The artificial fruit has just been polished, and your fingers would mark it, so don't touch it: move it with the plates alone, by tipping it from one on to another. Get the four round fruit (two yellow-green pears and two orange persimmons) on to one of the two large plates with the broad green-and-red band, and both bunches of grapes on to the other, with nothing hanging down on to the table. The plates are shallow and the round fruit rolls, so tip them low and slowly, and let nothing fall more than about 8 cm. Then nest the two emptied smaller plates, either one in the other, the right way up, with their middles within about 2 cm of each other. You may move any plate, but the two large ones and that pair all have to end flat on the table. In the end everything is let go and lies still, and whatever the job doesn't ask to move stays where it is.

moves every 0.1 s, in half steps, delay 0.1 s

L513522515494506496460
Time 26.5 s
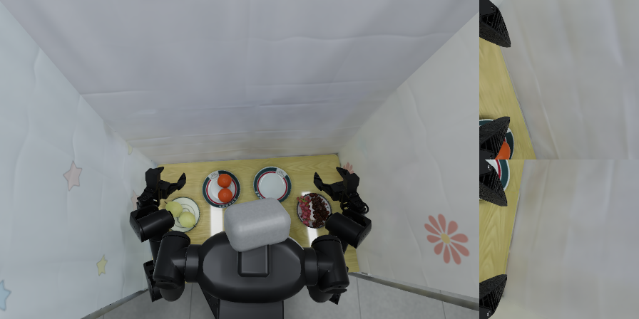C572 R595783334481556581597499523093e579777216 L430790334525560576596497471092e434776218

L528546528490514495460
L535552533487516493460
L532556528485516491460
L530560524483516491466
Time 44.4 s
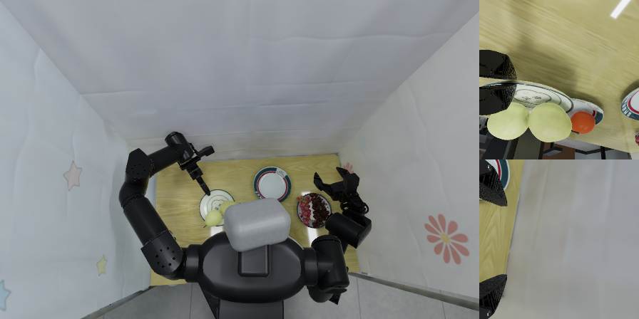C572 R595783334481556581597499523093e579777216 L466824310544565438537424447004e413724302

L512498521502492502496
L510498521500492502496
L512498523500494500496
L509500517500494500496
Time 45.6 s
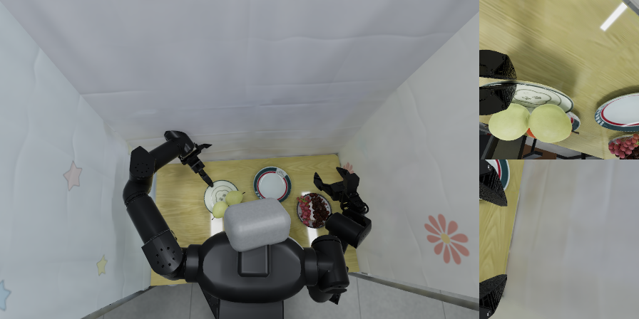C572 R595783334481556581597499523093e579777216 L469823320549568444545426449004e416725304

hold
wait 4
L509498491502498502496
L519494481504498504496
L524490472507500508496
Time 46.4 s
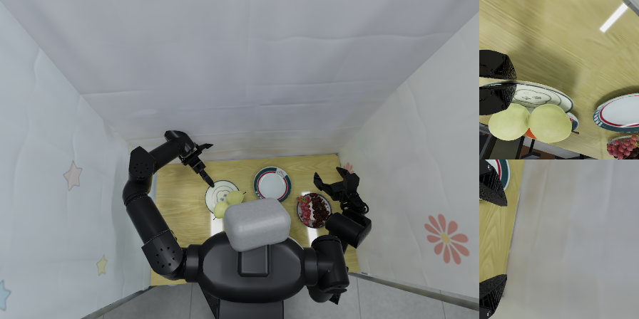C572 R595783334481556581597499523093e579777216 L471823318548569446547428449004e415724303

L524490474511502509496
L524492476508502505496
L522494478504502502496
L522500476504502502496
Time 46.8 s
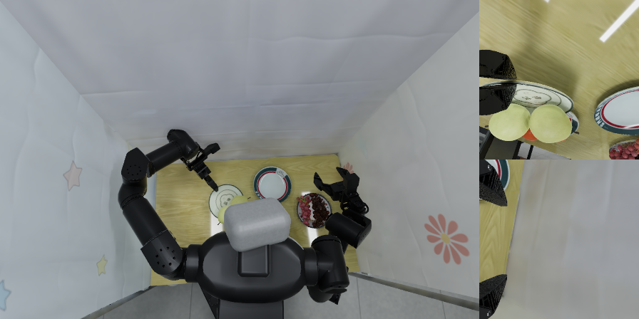C572 R595783334481556581597499523093e579777216 L476822314544574450550433445004e412723302

L522502474504500504496
L522500474
L522500474502500502496
L522502474504502504496
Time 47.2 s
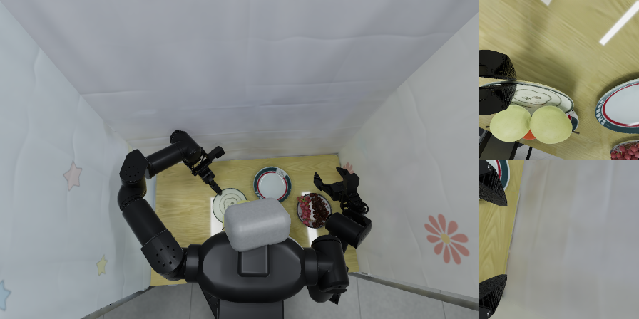C572 R595783334481556581597499523093e579777216 L480823309543576452551435444004e411725301

L522502474
L522504474504500502496
L522506474504500504496
L522502474
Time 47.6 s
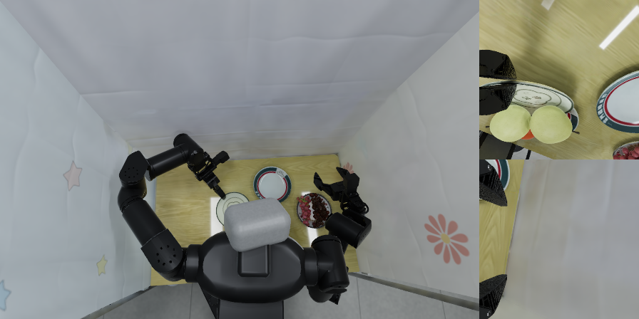C572 R595783334481556581597499523093e579777216 L485824304540579454554439442004e411726300

L524502474502502502496
L519492483509502507496
L509480489513502511496
L506474498515502511496
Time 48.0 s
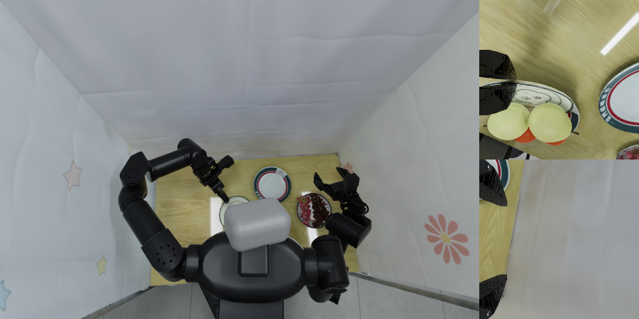C572 R595783334481556581597499523093e579777216 L488823300536583458556445439004e411726300

L502476500515500511496
L504478496515500511496
L504478494513500513496
L502480496513502511496
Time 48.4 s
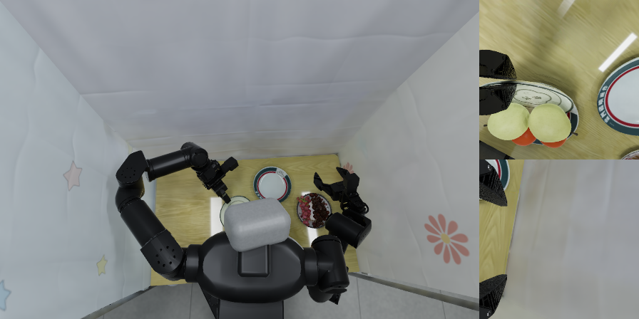C572 R595783334481556581597499523093e579777216 L489819299529589466561455434004e410723300

L500484500513502511496
L498484502511502509496
L498484502511502509496
L498482502511500509496
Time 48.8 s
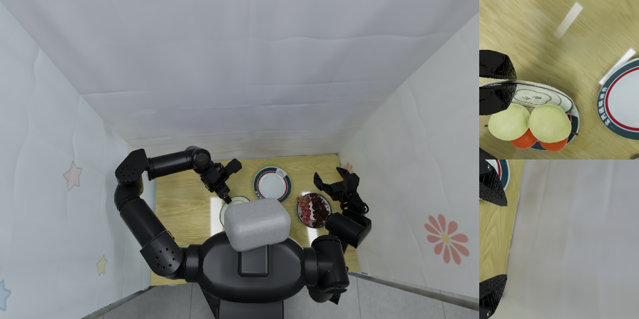C572 R595783334481556581597499523093e579777216 L489815299522594473563465431004e410720301

L500482498511502509496
L492488507509502507496
L487492513504502506496
L481496519504500504496
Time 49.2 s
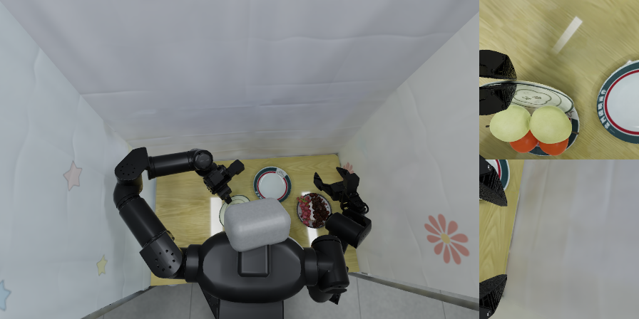C572 R595783334481556581597499523093e579777216 L488812300517596478565473429004e410717302

L482496521506500504496
L480490522504498504496
L482484521504500504496
L480482524
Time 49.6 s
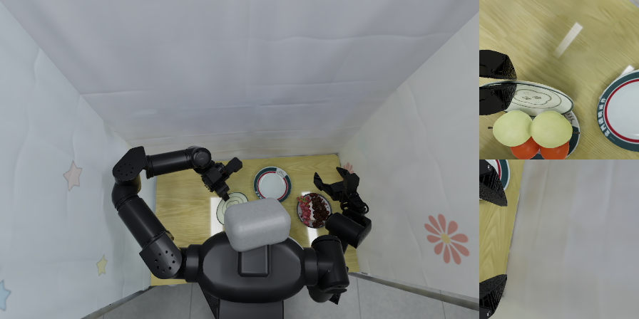C572 R595783334481556581597499523093e579777216 L485811303515597481565476428004e409715302

L478482524
L478484528
L478484528
L478488528
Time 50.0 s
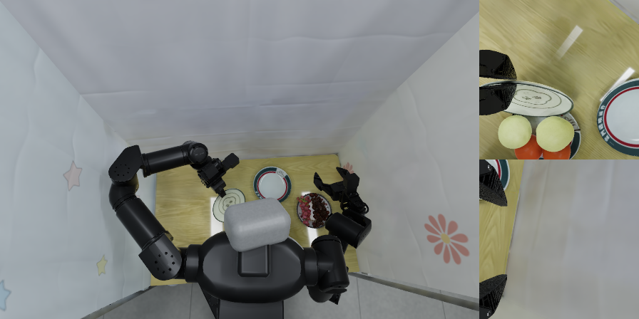C572 R595783334481556581597499523093e579777216 L481807307514597481565477428004e408712301

L478492528
L476488530500498498496
L476484528498498496496
L480486528498498496496
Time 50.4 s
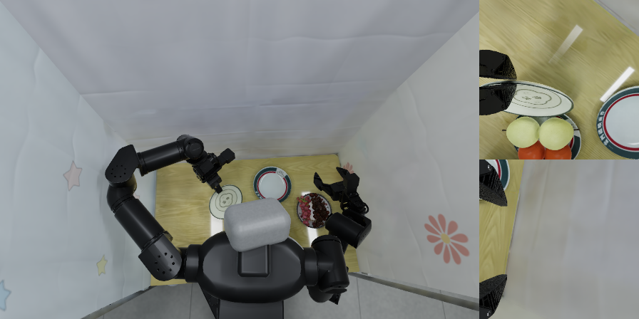C572 R595783334481556581597499523093e579777216 L477805311515597480565475428004e407711300

L487492519
L489494515
L487496513498500498496
L487496515
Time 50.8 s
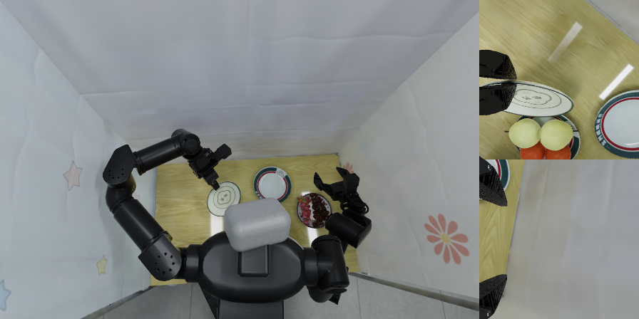C572 R595783334481556581597499523093e579777216 L475803314517596478564472429004e406710300

L489496515500498498496e500484500
L491496509e500480500
L487496513500500500496
L489498511
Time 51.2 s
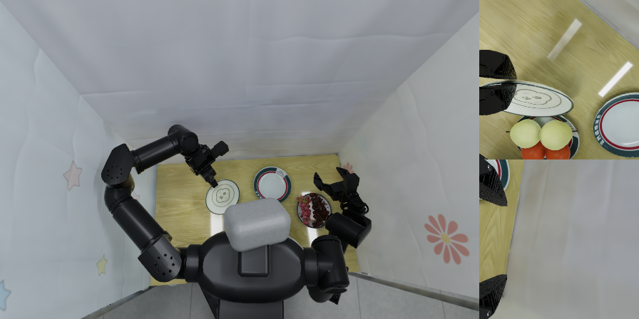C572 R595783334481556581597499523093e579777216 L473802316519595476564470429004e406708300

L493498511
L496500504
Le502488502
Le502488502
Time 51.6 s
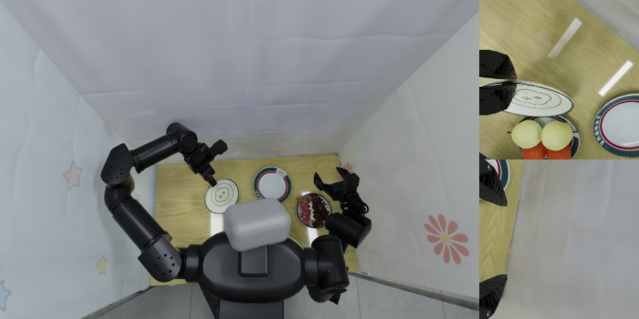C572 R595783334481556581597499523093e579777216 L472802317520595476564469430004e406708300

L496500504
hold
hold
hold
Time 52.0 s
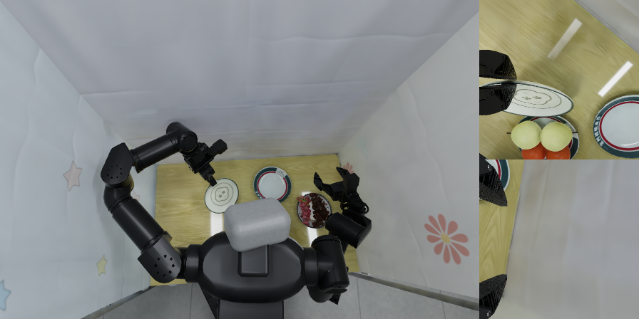C572 R595783334481556581597499523093e579777216 L472802318519595476564470429004e406707300

hold
hold
hold
hold
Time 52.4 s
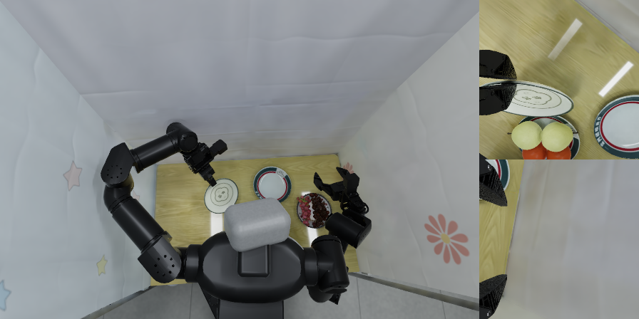C572 R595783334481556581597499523093e579777216 L472802317519595476564470429004e406707300

hold
L492506497494506494496
L481512493489514491496
L473518490483518487496
L473520486481520485496e496506496
L472526480477522484496e498494500
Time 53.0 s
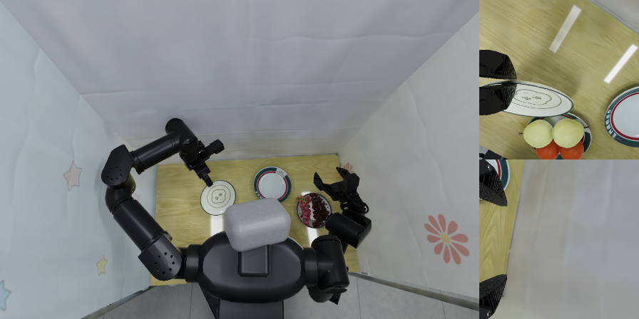C572 R595783334481556581597499523093e579777216 L468805317523591466553459426004e406710300

L462532477477522488496
L462536471475520488496
L463538469473518488496
L461544465471514490496
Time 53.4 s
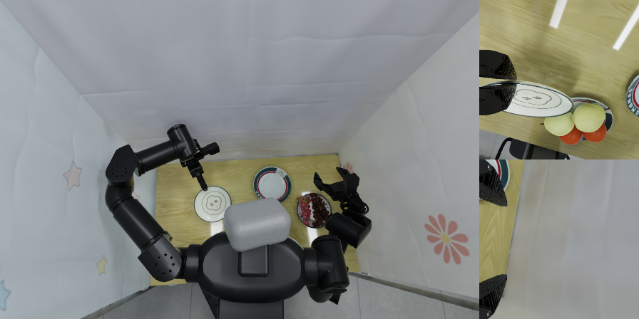C572 R595783334481556581597499523093e579777216 L461811311526579445533439428004e407712300

L463550457471512490496
L462554451471506490496
L466554448473502490496
L471544458479502494496
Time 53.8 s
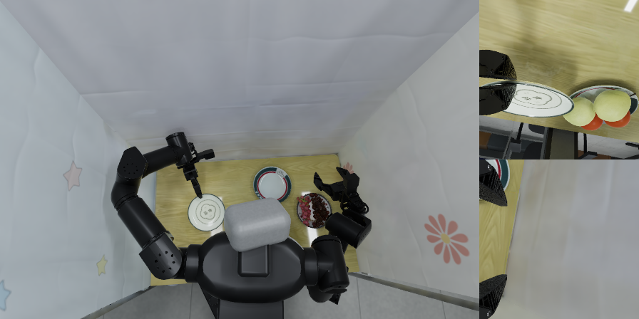C572 R595783334481556581597499523093e579777216 L455820303528564429522423440004e409718301

L475542458484498497496
L479542458488494497496
L478542456488494497496
L483530467490496497496
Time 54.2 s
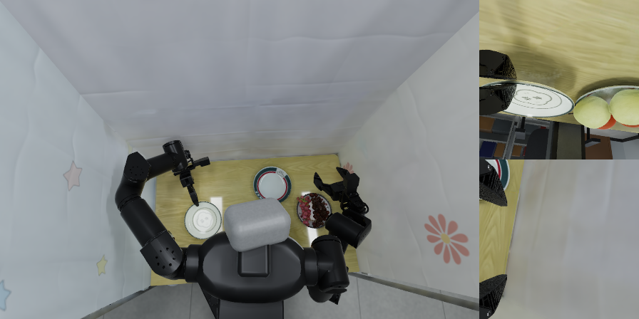C572 R595783334481556581597499523093e579777216 L451828294531556423520417448004e409725299

L488528481496496498496e495530486
L493528487e497526486
L497524488
L495522492498496502496
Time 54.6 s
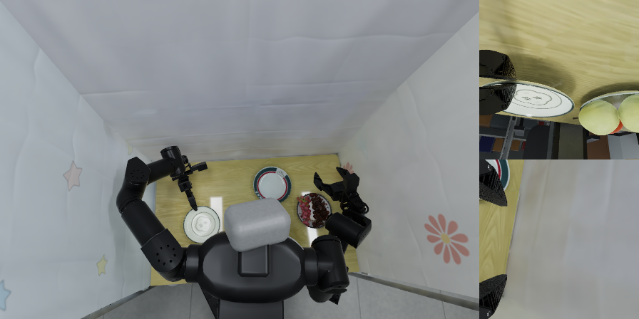C572 R595783334481556581597499523093e579777216 L449832291533554423520416449004e409730297

L498518494
L500512496
L500510498
L500512500
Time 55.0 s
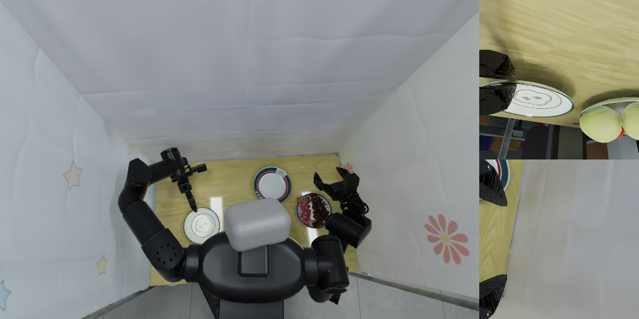C572 R595783334481556581597499523093e579777216 L449835291533554423522416450004e409732297

L500512498
L500512498
L498512500
L498506500500500500518
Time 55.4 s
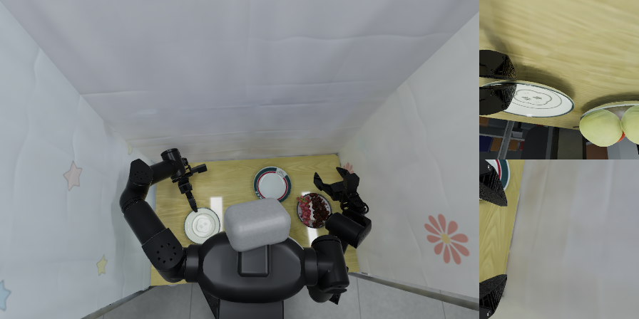C572 R595783334481556581597499523093e579777216 L449837291533554423522416450004e410733297

L500502500500500500518
L500502500500500500515
L500502500500500500506
hold
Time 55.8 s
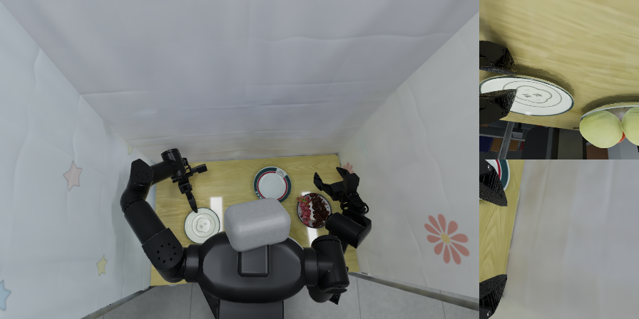C572 R595783334481556581597499523093e579777216 L449838291533554423521416450020e411734297

hold
hold
L495496508
L491492519
L485476533
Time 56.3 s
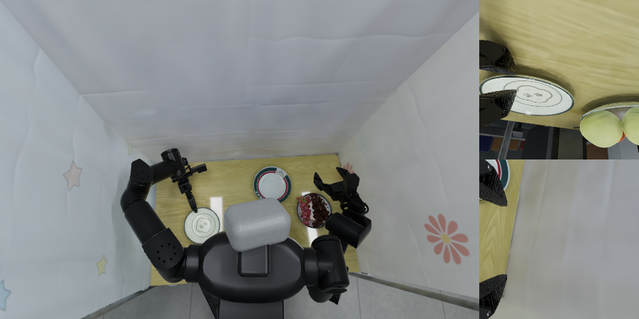C572 R595783334481556581597499523093e579777216 L449837291534554423521416451021e411733297

L481462544
L480440552
L478422550
L516448531502490500500
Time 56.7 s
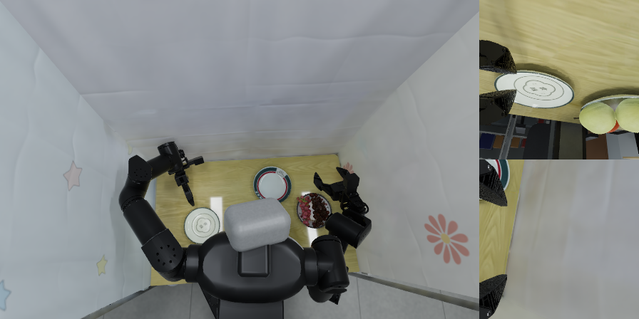C572 R595783334481556581597499523093e579777216 L445828299533554422521416451021e410729298

L555484512502480502500
L572498498500478500500
L548496498500488500500
L548498500500488500500
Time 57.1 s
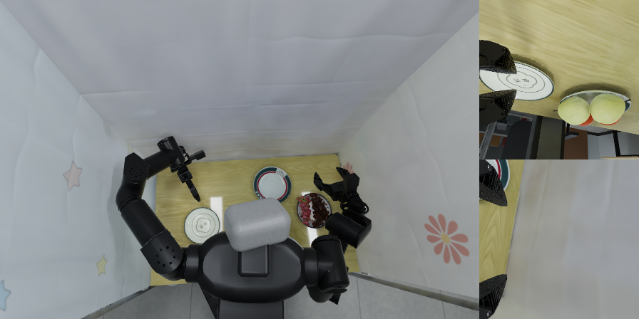C572 R595783334481556581597499523093e579777216 L455824302542555428528416453021e409726299

L564498503500480500500e497518492
L574498500500478500500e497524488
L550496500500486498500
L548496502500486498500
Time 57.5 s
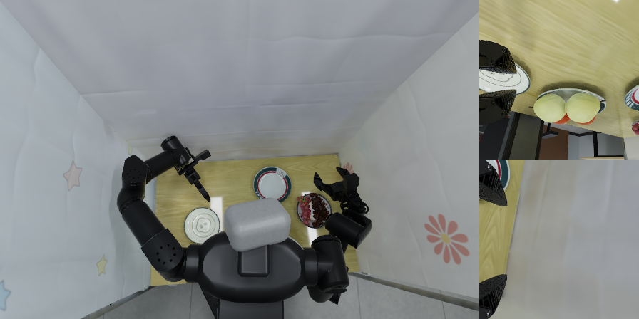C572 R595783334481556581597499523093e579777216 L466824303551555434534417457021e409729298

L563500505500480500500
L572498502500478500500
L548498500500488500500
L546496502500486500500
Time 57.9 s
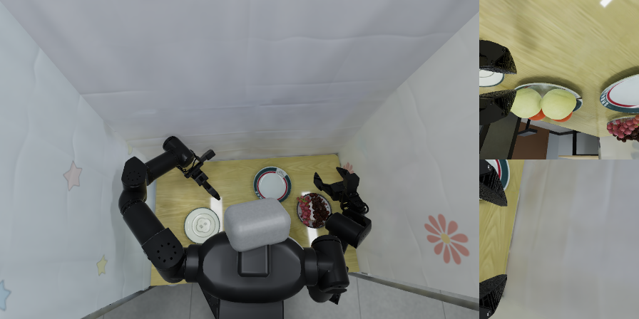C572 R595783334481556581597499523093e579777216 L478824304559556442540417461021e410732297

L563500505500480502500
L573498504500478500500
L546498500500486498500e499526486
L544498501500486498500e499528484
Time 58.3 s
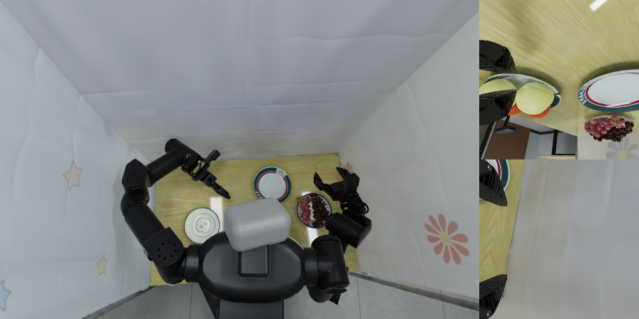C572 R595783334481556581597499523093e579777216 L490824306566557450546418466021e410736296

L563500505500478500500
L575498504500478500500
L546498500500486500500
L546498498500486500500
